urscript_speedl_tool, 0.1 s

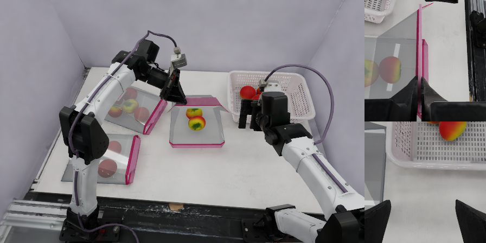R 246 655 464, 5 59 81, 100 0 -6, 87. L -7 595 506, 90 42 -16, -1 -33 -94, 3. Camera 838, -2 82 57, 100 3 0

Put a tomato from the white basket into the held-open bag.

speedl(in_tool([0.079, 0.099, 0.078, -0.04, -0.09, 0.03]), a=5) # right
rq_move(11) # right
speedl(in_tool([0.000, 0.000, 0.000, 0.00, 0.00, 0.00]), a=5) # left
rq_move(255) # left
